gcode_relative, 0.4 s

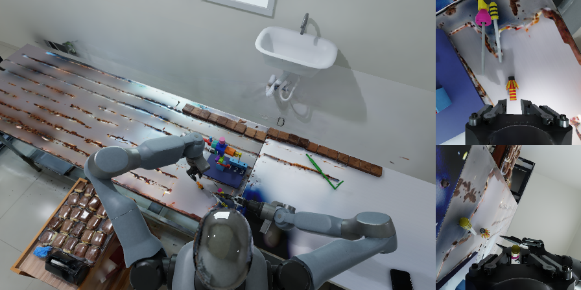R 375 2 92, 35 93 -9, -32 20 93, 13. L 461 131 58, 0 -2 -100, -64 77 -1, 23. Camera -125 12 1229, 56 2 -83, 7 -100 2

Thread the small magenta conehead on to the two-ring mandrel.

T1 G91 G1 X0.0 Y0.0 Z0.0 A0.0 B0.0 C0.0 S0.1
T2 G91 G1 X6.7 Y-22.5 Z36.4 A-4.7 B3.8 C-0.2 S36.1
